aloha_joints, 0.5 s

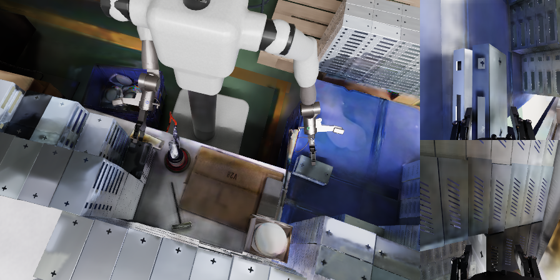R joints -52 10 -6 -105 92 -11 11, 259 -228 220, 91 1 -42, -42 -5 -91, 64. L joints 38 26 -10 -47 -113 5 -38, 102 588 72, 77 36 -53, 58 -7 81, 57. Camera 537 180 1288, -32 -8 -94, -26 97 0
[0.666, 0.453, -0.176, -0.820, -1.966, 0.095, -0.659, 0.81, -0.900, 0.167, -0.105, -1.841, 1.608, -0.200, 0.190, 0.90]

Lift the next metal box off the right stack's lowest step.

[0.679, 0.453, -0.176, -0.785, -1.966, 0.114, -0.703, 0.82, -0.773, 0.122, -0.131, -1.409, 1.652, -0.200, 0.858, 0.71]
